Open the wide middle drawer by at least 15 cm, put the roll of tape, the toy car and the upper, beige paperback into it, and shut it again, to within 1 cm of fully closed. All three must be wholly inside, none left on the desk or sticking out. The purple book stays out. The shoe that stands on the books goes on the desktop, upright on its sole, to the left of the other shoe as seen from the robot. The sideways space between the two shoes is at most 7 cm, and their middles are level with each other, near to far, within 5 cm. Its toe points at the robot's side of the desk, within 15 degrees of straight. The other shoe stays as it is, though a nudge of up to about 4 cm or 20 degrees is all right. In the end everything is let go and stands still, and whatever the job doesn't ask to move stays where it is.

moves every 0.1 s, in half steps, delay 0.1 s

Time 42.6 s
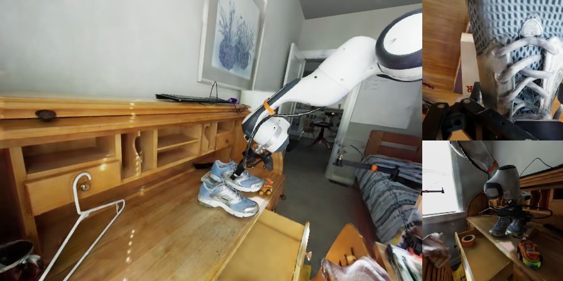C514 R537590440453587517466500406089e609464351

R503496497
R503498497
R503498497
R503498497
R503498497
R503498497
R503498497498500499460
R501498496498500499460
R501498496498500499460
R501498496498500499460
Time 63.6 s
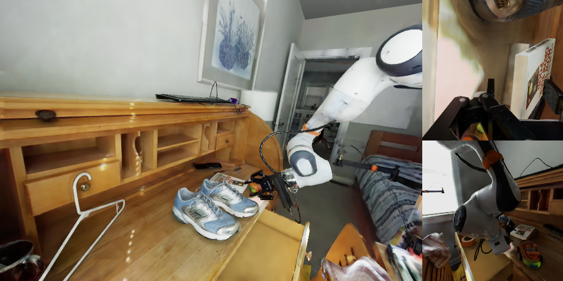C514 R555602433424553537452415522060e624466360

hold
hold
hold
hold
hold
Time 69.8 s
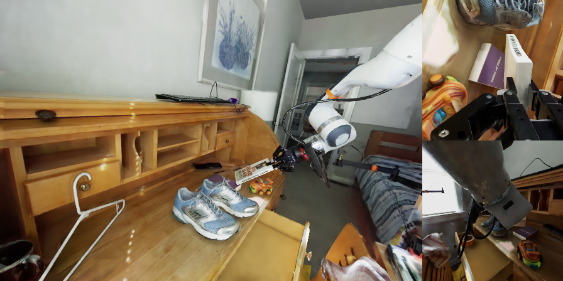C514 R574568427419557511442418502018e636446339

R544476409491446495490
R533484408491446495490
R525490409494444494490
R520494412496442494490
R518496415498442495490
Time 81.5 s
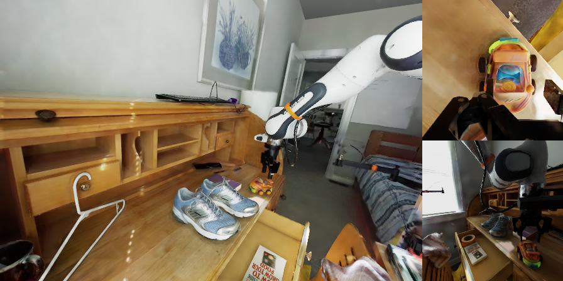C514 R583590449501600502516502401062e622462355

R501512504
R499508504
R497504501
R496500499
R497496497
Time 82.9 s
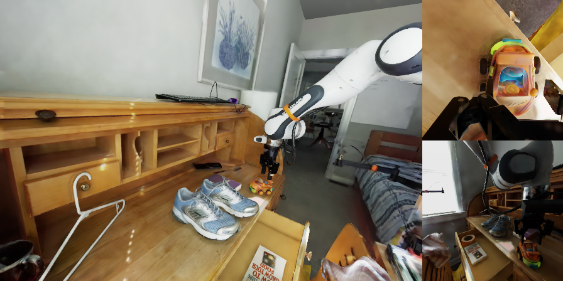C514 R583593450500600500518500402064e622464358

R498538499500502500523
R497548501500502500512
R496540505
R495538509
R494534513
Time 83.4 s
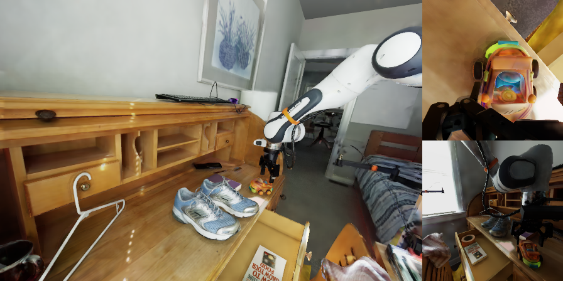C514 R583597448501600498518497402088e622466359

R493532515
R493526515506502502500
R493526515506502502500
R495526515
R495528515
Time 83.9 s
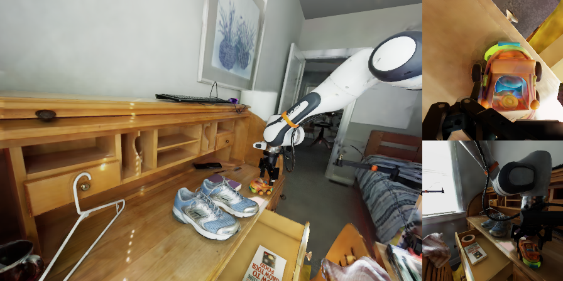C514 R583601448500600498518498402088e622468360

R495530513
R495524515
R495520515
R495514515
R495512515
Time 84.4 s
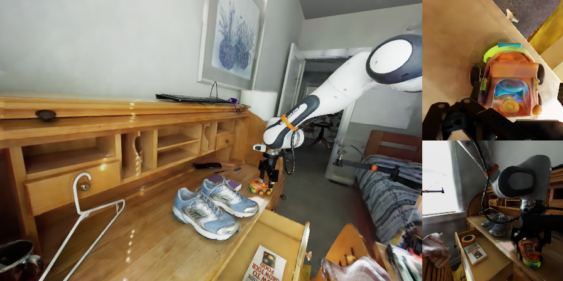C514 R583603448500600498518498402088e621469361

R495510515
R495510515
R495510513
R497508509
R498506506
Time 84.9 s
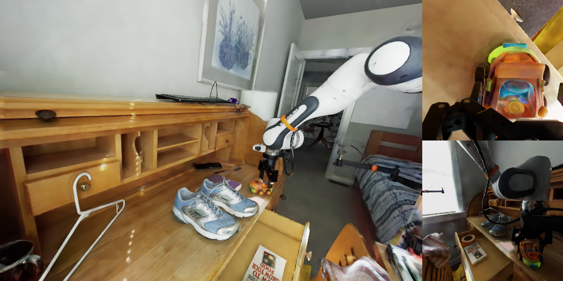C514 R583604450499600499517499402088e621470362

hold
hold
hold
hold
hold
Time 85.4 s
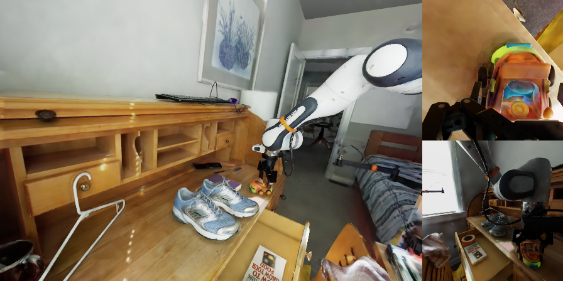C514 R582605450500600500517500401088e621470362

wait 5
R501498496500500500460
R501498496500500500460
R501498496500500500460
R501498496500500500460
R501500496500500500460
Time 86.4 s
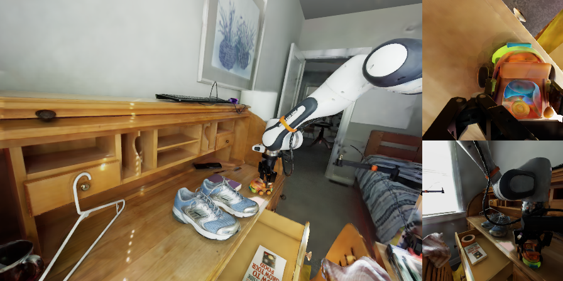C514 R582604450500600500517500401065e621470362

R501500496500500500460
R501500496500500500460
R501500496500500500460
hold
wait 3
R509464486498504499490
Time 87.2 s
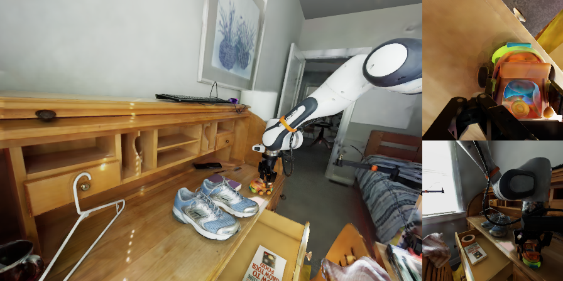C514 R582604450500600500517500401064e621470362

R515428475498510499490
R531426453498522499490
R546432433498530499490
R547450431498530499490
R552468423498532499490
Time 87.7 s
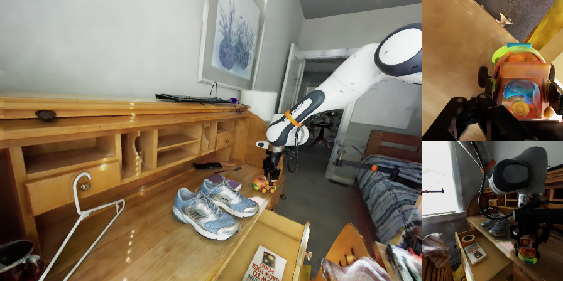C514 R586598445500600500506500400064e622463357

R550480422502534501490
R542486432502530501490
R538486426502532501490
R531486422502536501490
R522484436504530501490
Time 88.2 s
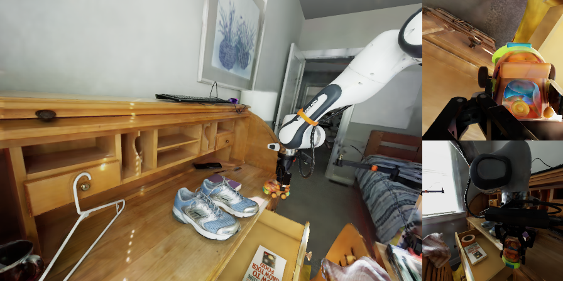C514 R594597433500600498488499401064e625456350

R512486428504532501490
R506486422504534501490
R500488432502530501490
R487490428502528501490
R476492428504528501490
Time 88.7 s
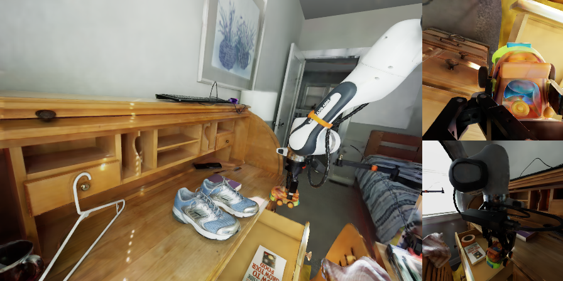C514 R598598418500600498467499406064e626450342

R471494431504528501490
R474492451504520501490
R475490462504518501490
R477490473504516501490
R478490478504514501490
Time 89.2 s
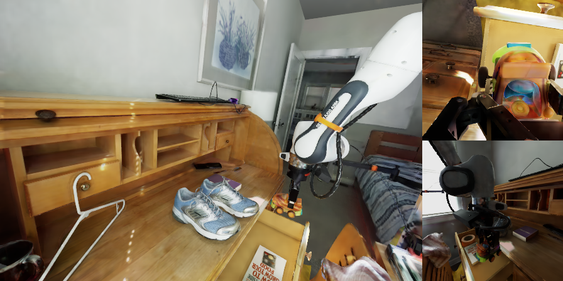C514 R595600405500600499452499412064e625447337

R477490480502512501490
R478490484502510501490
R480488489502508501490
R481488494504506501490
R482488496504506501490
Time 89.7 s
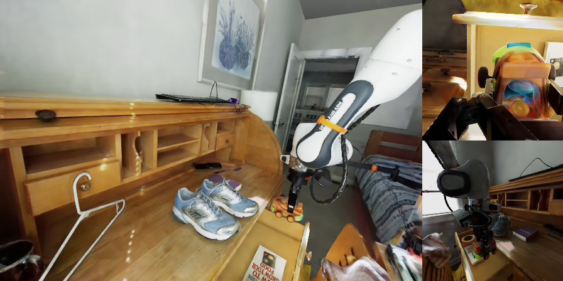C514 R593601398501600498444499417064e624446334

R482490496504506501490
R482488496
R484488503
R487486508
R487486513
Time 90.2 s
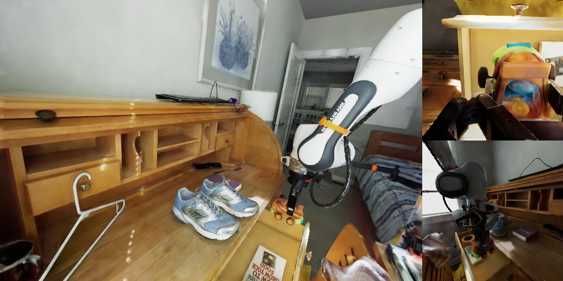C514 R592601395501600499442499419064e623446333

R489486513
R489486513
R489486513
R489486513
R492490510
R495496509
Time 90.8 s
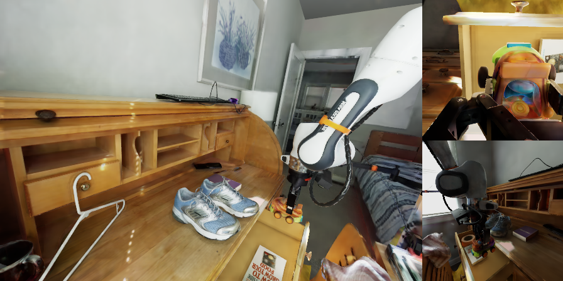C514 R591600396500600500442500419064e623445332

R498500506
hold
hold
R500504500
R501504498
R501504498
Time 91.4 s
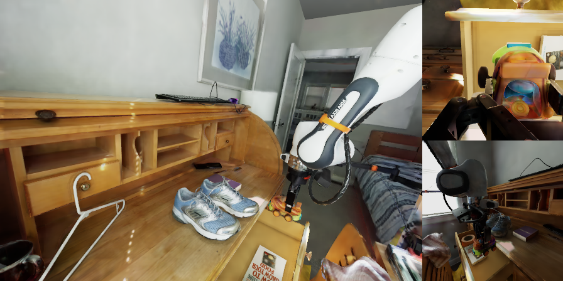C514 R590599397500600501442500419064e624445332

R500504500
R500504500
R499504502
R499504502
hold
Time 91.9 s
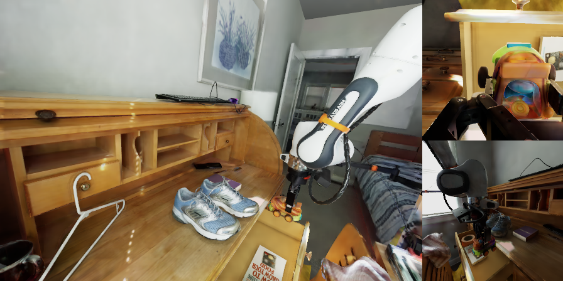C514 R590599397500600500442500419064e624445332

hold
hold
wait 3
R500514500
R500528500
R500542500
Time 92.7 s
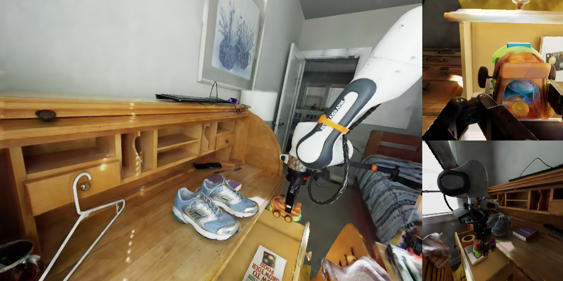C514 R590600397500600500442500419064e623446333

R499552504
R496556505
R496558505
R494556506
R494556506
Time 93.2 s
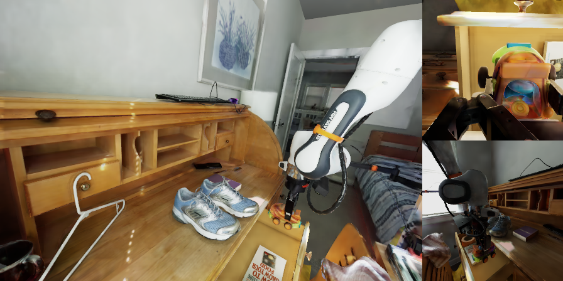C514 R591607396501600499442500419064e620449338

R492554506
R492554506
R492554506
R492554504
R490554503
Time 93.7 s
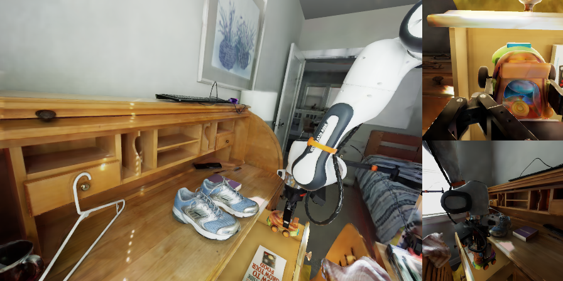C514 R591617396502600499442500419064e616456345

R490554503
R490554503
R492554504
R492552504
R492546504
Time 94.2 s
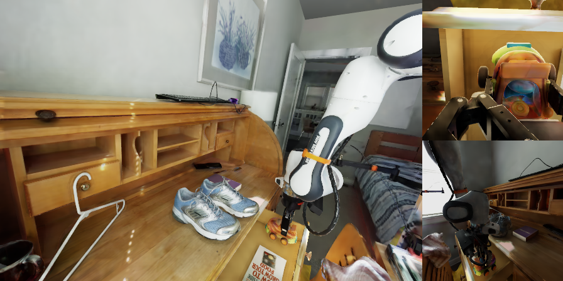C514 R591626396502600499442500418064e613462351

R492540504
R490526503
R490522503
R490518503
R493520502
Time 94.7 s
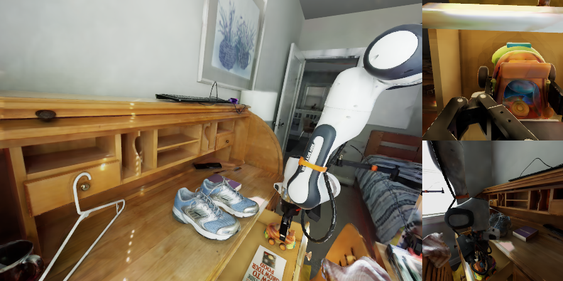C514 R591632397502600499442500418064e610467355

R493522502
R494522500
R494516500
R494510500
R493504502
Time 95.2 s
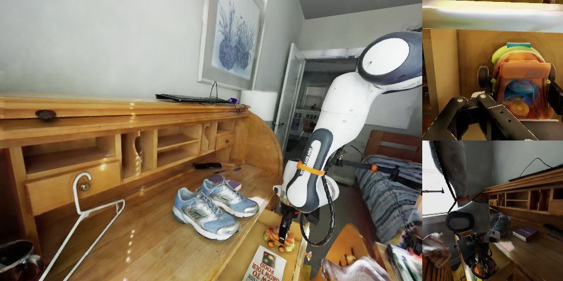C514 R591636397502600499442500418064e610470357

R493502502
R496500501
hold
hold
R504500499
